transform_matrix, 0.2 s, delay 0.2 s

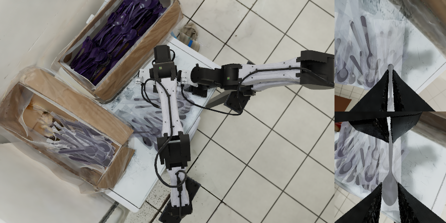R 207 -152 80, 46 31 -83, 39 -91 -13, 30. L 303 -111 83, 6 4 -100, 39 -92 -1, 9. Camera 202 21 1138, 2 -4 -100, -87 -50 0
right matrix: 0.798 0.394 0.456 0.207 0.270 -0.910 0.315 -0.152 0.539 -0.128 -0.833 0.080; gripper: 0.030
left matrix: 0.921 0.385 0.064 0.303 0.383 -0.923 0.039 -0.111 0.074 -0.011 -0.997 0.083; gripper: 0.009

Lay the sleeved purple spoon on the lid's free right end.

right matrix: 0.800 0.393 0.454 0.207 0.265 -0.909 0.321 -0.151 0.539 -0.137 -0.831 0.080; gripper: 0.000
left matrix: 0.921 0.385 0.062 0.303 0.383 -0.923 0.037 -0.111 0.072 -0.010 -0.997 0.082; gripper: 0.028
